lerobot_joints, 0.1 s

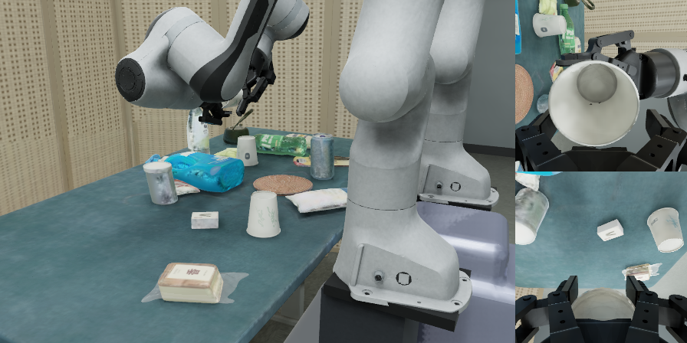R joints 5 -4 17 -140 64 131 16, 423 51 230, -5 69 -72, -100 -7 0, 47. L joints 2 -4 10 -150 -76 94 11, 399 93 276, 7 -98 -18, 2 -18 98, 85. Camera -196 990 428, 48 -83 -30, -86 -50 0
{"right_j1.pos": 5.1, "right_j2.pos": -3.6, "right_j3.pos": 17.2, "right_j4.pos": -140.1, "right_j5.pos": 64.1, "right_j6.pos": 131.3, "right_j7.pos": 16.4, "right_grip.pos": 56, "left_j1.pos": 2.2, "left_j2.pos": -4.3, "left_j3.pos": 10.3, "left_j4.pos": -150.0, "left_j5.pos": -76.4, "left_j6.pos": 94.4, "left_j7.pos": 10.8, "left_grip.pos": 100}

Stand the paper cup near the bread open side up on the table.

{"right_j1.pos": 5.1, "right_j2.pos": -3.6, "right_j3.pos": 17.2, "right_j4.pos": -140.1, "right_j5.pos": 64.1, "right_j6.pos": 131.3, "right_j7.pos": 16.4, "right_grip.pos": 55, "left_j1.pos": 1.2, "left_j2.pos": -2.3, "left_j3.pos": 9.2, "left_j4.pos": -148.1, "left_j5.pos": -77.8, "left_j6.pos": 96.4, "left_j7.pos": 10.6, "left_grip.pos": 100}
